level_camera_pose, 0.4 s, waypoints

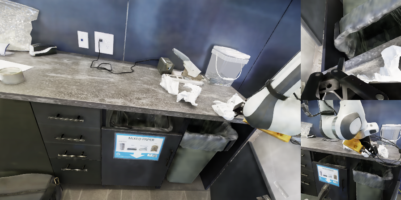R 506 342 490, 21 84 51, -86 -9 50, 88. Camera 391, 10 53 84, 98 -18 0
R626586372521584551414491550088

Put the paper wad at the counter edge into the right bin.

R617577378529577557424482563088
